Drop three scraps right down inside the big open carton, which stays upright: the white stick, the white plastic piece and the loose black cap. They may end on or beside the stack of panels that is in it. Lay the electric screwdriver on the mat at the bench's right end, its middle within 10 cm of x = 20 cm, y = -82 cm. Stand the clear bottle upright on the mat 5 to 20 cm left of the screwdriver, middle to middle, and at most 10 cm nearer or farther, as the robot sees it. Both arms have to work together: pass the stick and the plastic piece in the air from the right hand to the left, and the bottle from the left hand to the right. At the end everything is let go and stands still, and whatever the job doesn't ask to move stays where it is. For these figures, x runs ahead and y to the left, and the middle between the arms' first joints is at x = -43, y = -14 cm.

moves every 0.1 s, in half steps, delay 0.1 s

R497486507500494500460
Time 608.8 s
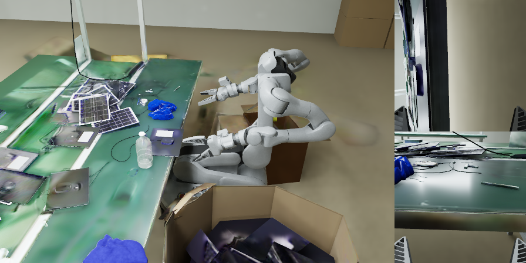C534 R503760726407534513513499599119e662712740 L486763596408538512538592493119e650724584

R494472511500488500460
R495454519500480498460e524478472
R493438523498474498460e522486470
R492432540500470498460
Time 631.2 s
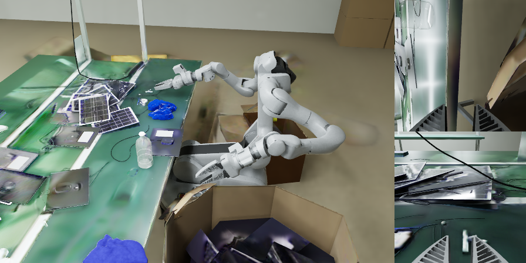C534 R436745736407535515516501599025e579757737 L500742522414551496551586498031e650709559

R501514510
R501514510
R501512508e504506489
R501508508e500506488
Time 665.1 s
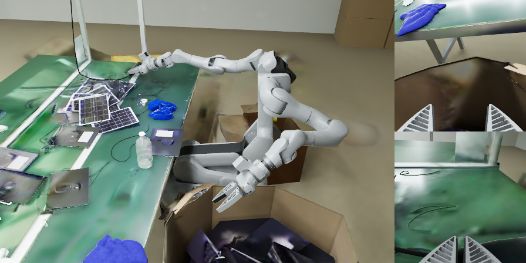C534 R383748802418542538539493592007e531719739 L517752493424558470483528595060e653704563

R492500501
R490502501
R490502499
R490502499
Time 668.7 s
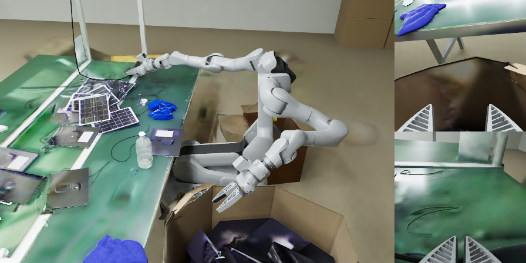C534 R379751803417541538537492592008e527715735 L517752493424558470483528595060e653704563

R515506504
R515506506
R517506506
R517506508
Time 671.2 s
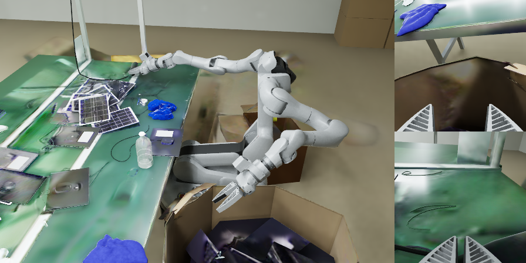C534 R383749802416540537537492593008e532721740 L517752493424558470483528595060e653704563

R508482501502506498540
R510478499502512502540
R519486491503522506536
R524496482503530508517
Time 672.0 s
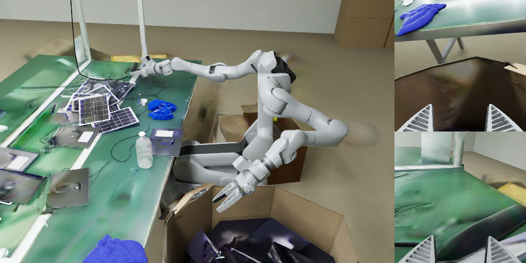C534 R392748801430536562563490577059e532729731 L517752493424558470483528595060e653704563

R503492493501508504500
R500494500
R500490502
R500488502
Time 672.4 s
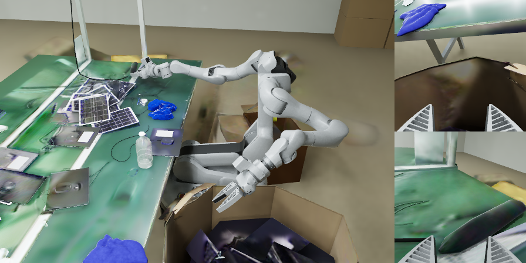C534 R393749800433535565567490574059e532730727 L517752493424558470483528595060e653704563

R498490502
R499492504
R498492502
R500492500
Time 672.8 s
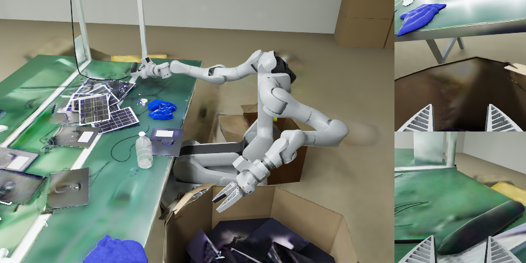C534 R393748800433534566567491574059e532730727 L517752493424558470483528595060e653704563

R500494500
hold
hold
hold
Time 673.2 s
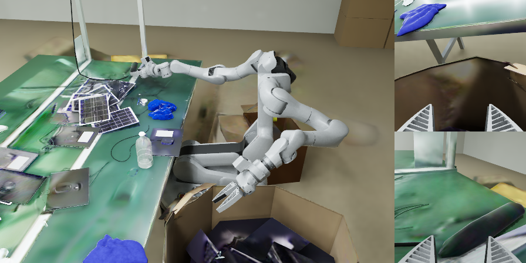C534 R393747800433534566567491574059e531729727 L517752493424558470483528595060e653704563

R489512510501502504520
R481524519501502508520
R476522514501500506512
R478512513
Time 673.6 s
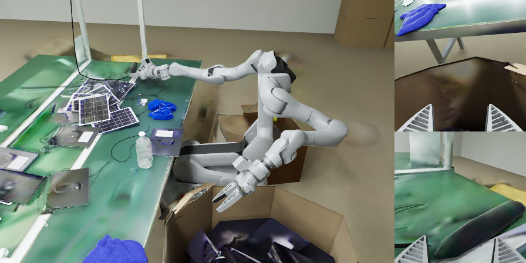C534 R391751803433532567569493572077e530728726 L517752493424558470483528595060e653704563

R477504511
R479500509500500502500
R479498509
R479498509
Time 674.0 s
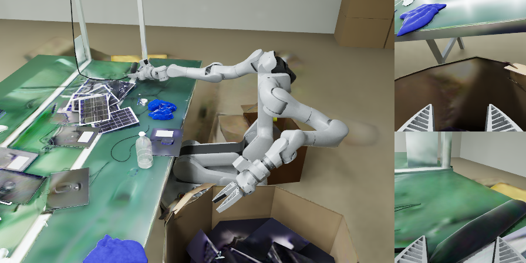C534 R388753806433531567569493572078e527724723 L517752493424558470483528595060e653704563

R486496504
R493496497
R495496495
R495496495
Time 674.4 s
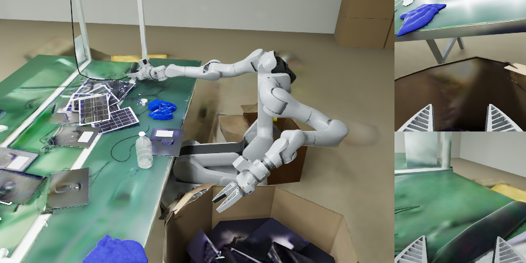C534 R386753808433531567569493572078e524719722 L517752493424558470483528595060e653704563

R495496495
R495498495
R497498496
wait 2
R502506502
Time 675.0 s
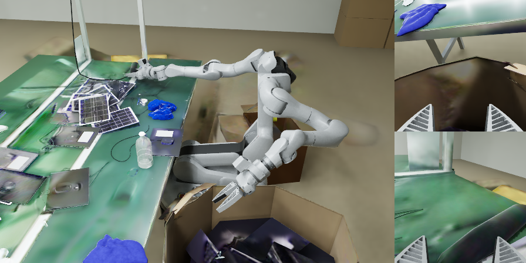C534 R386752807432530567569494572078e524719721 L517752493424558470483528595060e653704563

R502506502
R502504502
hold
hold
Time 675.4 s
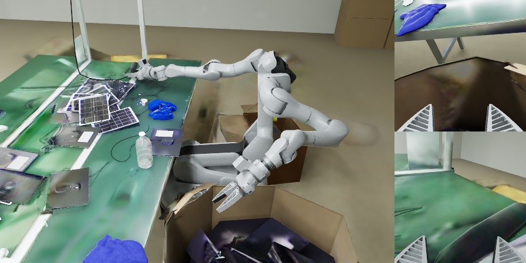C534 R386752807432531567569493572078e524719721 L517752493424558470483528595060e653704563

hold
R500502500504500497494
R500502500505498495494
R498498498504498497485
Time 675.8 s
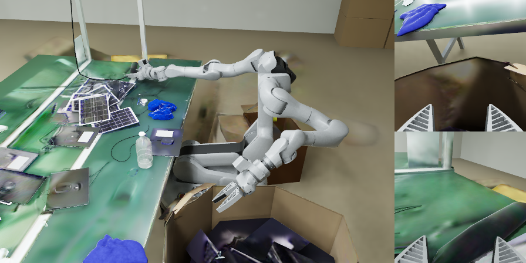C534 R386753807433530567569492572075e524719721 L517752493424558470483528595060e653704563

R498500500502498498488
R498500498500500500494
hold
hold
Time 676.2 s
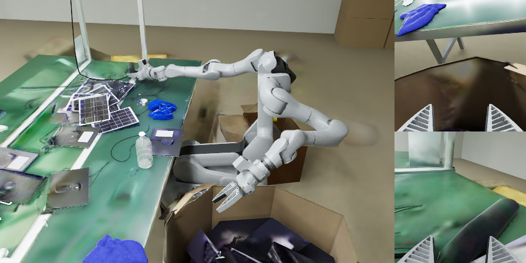C534 R386753807433531567568490573061e523719721 L517752493424558470483528595060e653704563

hold
R500498500502500500491
R500498500500500500491
R500500500500500500494
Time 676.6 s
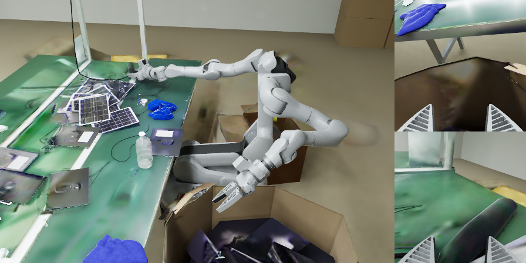C534 R386753807433530567568490573056e523719721 L517752493424558470483528595060e653704563

hold
hold
hold
R500500500500500500492
R500500500500500500492
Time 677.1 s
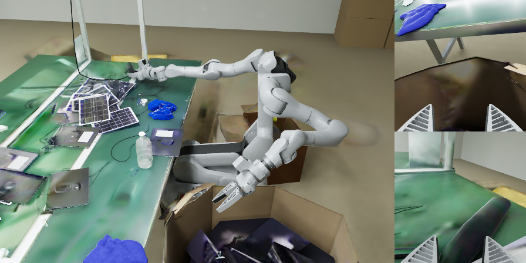C534 R386753807433530567568490573053e523719721 L517752493424558470483528595060e653704563

R500500500500500500487
R500498500500500500493
R500496500500500500490
R500496500500500500492
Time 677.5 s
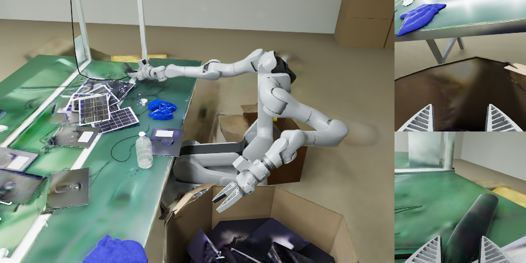C534 R386753807433530567568490573043e523719721 L517752493424558470483528595060e653704563

R500496500500500500490
R502498500500500500492
R502498500500500500493
R500498502500500500494
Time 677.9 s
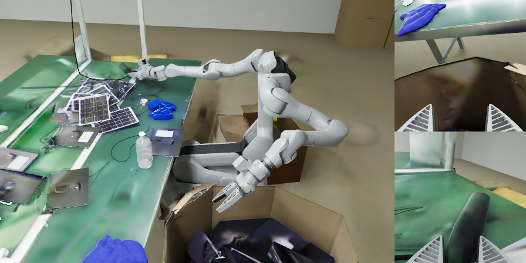C534 R386752807432530567568490573039e524719721 L517752493424558470483528595060e653704563

R500498502500500500494
R500498502500500500494
R500498500500500500505
hold
R500498500500500500490
hold
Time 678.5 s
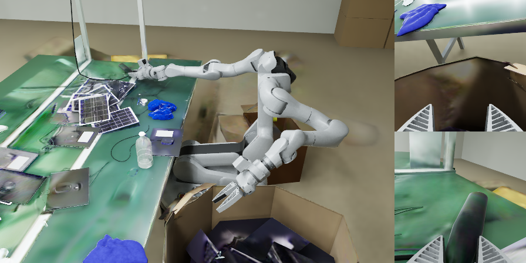C534 R386752807432530567568490573038e524719722 L517752493424558470483528595060e653704563

R506492497
R509484491500500500488
R516488484500500500489
R521496479500500500491
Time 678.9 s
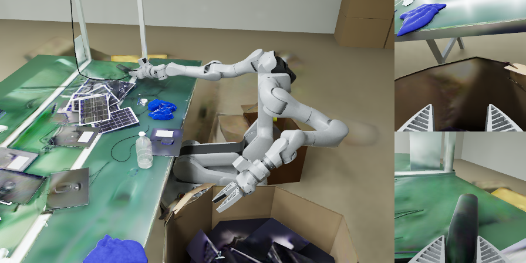C534 R387749805432530567568490573033e526723724 L517752493424558470483528595060e653704563

R523504480500500500492
R524506482500500500492
R517510489500500500492
R509512495
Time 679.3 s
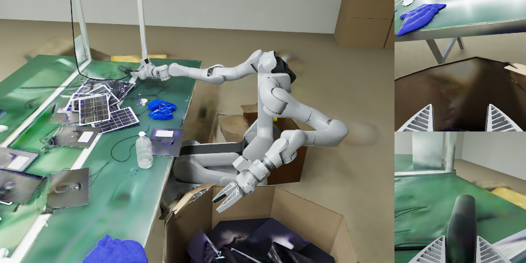C534 R391749802432530567568491573033e530729726 L517752493424558470483528595060e653704563

R504508499
hold
hold
hold
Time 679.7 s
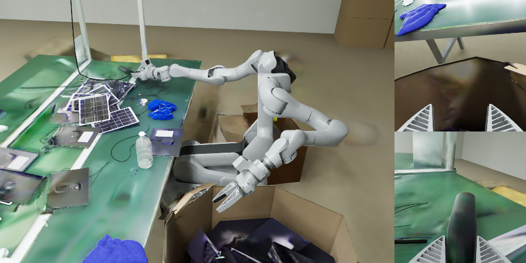C534 R391750801432530567568491573033e531730726 L517752493424558470483528595061e653704563

hold
R500502502500500500514
R500502502500500500506
R500502502502500500529
R500502500502500498524
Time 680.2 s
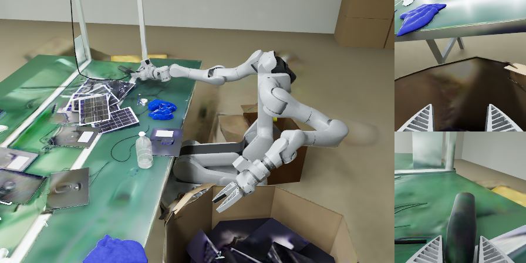C534 R392750801432530567568491573044e531730726 L517752493424558470483528595061e653704563

R500502498500500498515
hold
hold
hold
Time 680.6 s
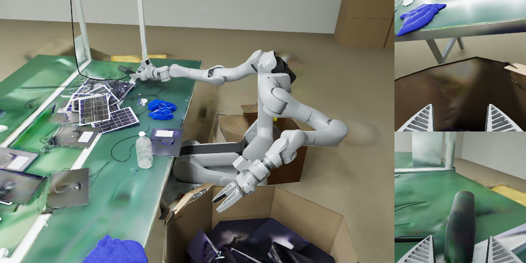C534 R392751801432531567568490573062e531729726 L517752493424558470483528595061e653704563

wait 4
R493502509498500502500
R486504516495500505500
R481498519495500509500
R479496519495500509500
R482496517495500507500
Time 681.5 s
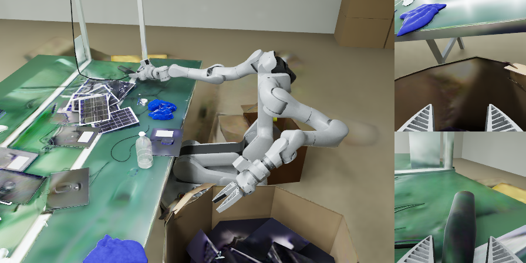C534 R389752804432531566568494573062e529727725 L517752493424558470483528595061e653704563

R484494513
R483494511
R483496511
R488496504500500502486
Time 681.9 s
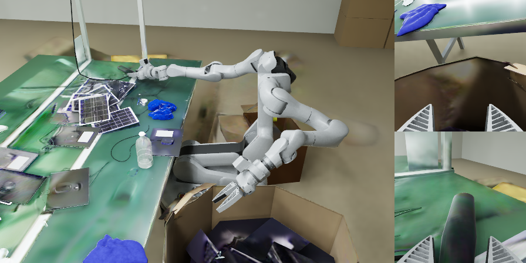C534 R387753807431531566569497573062e526722723 L517752493424558470483528595061e653704563

R496496501500500500486
R497496496500500500474
R498498500500500500483
R498498500500500502478
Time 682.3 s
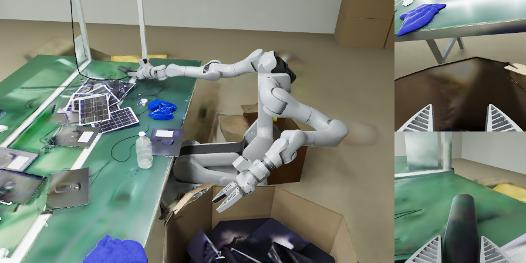C534 R386752808432531566569497572042e524720722 L517752493424558470483528595061e653704563

R498498500500500502479
R498498500500500500479
hold
hold
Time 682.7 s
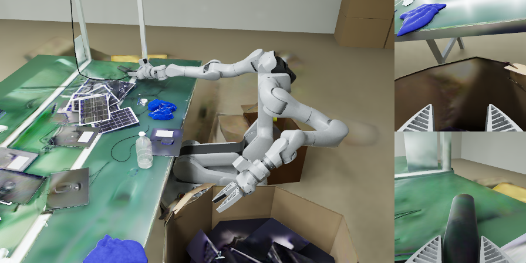C534 R386752808432531566569498572042e524719722 L517752493424558470483528595061e653704563

hold
hold
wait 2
R504484497 L489496520500502500500
R508470497 L478492540502504502500
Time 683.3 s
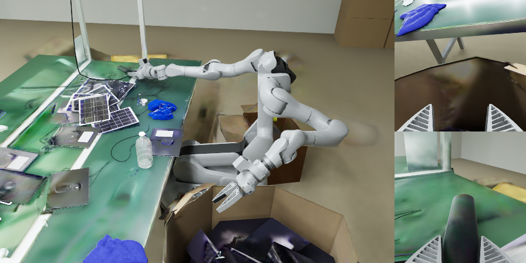C534 R385752807431531566569497573042e524719722 L517752494424558470483528595061e653704563

R521466503 L458484573505510503500
R529470506 L447480595507512503500
R553480504 L438476610506514501500
R573492503500504500490 L434476617506514501500
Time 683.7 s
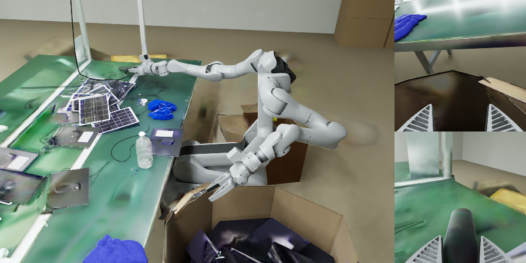C534 R389743806431530566568498573034e529725727 L509749509422558477489524597061e651707561

R593506500502506500494 L433474619507516503500
R601514497500504498505 L431472617507516503500e454516436
R605514497500504498500 L430472616507514503500e450490422
R500500500500500500500 L500500500500500500500
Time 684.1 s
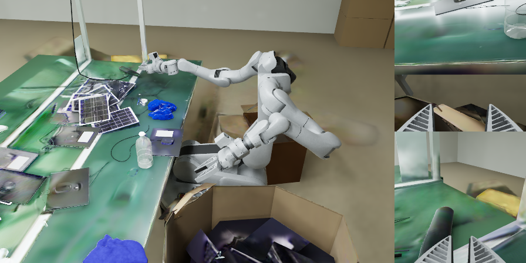C534 R408740806433529568571499570019e541737733 L494743535419557489499516599061e643713551

R500500500500500500500 L500500500500500500500
R512486502 L498500514
R521500505 L488492516
R506512501
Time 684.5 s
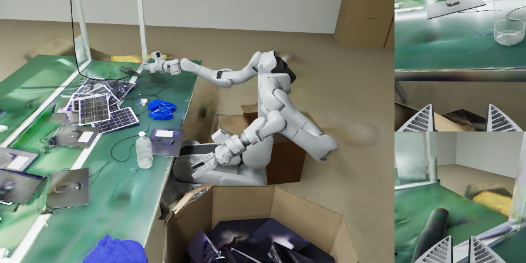C534 R407739806432528568571499571019e543739734 L494744535419557489498516599061e641713548

R505508503 Le508482499
R505508503 Le508482499
R505508503
R505504503
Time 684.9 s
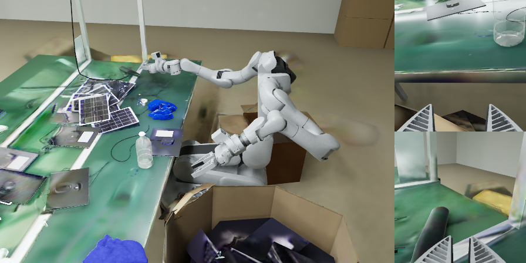C534 R408740805433528568571499571019e543740734 L494743535419557489499517599061e641712548

R502502502
hold
hold
hold
hold
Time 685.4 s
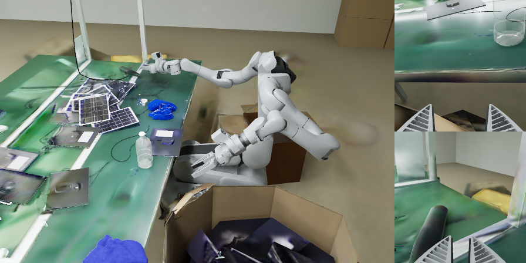C534 R408740806433529568571499570019e543740734 L494743535419557489499516599061e641712548

hold
hold
R485504484500498500540
R473508470498498498540
R460510459498496498536
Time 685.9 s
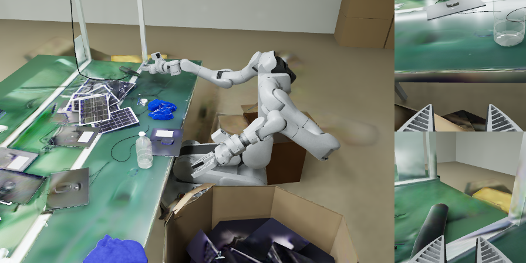C534 R407742804433530568571499571044e543739733 L494743535419557489499516599061e641711548

R454508462500496500518
R456514478500498500509e470486460
R463518493e472486464
R467522499
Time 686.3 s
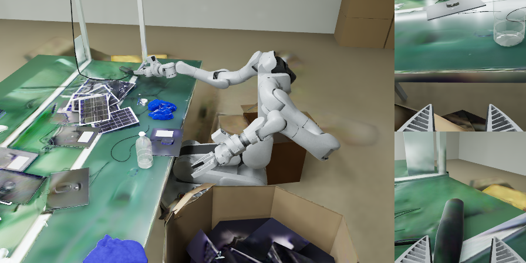C534 R400746800433531567570498571070e538737728 L494743535419557489499516599061e641711548

R473518506
R482506505
R490496499
R493490495
